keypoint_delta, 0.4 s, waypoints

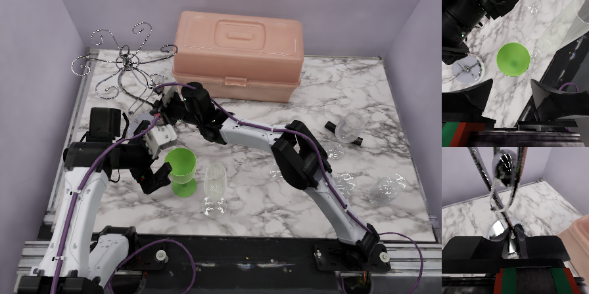R -175 818 580, -88 23 43, 43 -5 90, 10. L -127 750 362, 66 66 35, 47 0 -88, 91. Camera 936, 3 87 49, 100 -3 0

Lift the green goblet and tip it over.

R499536501507505510498507492 L500500500502500496498500504
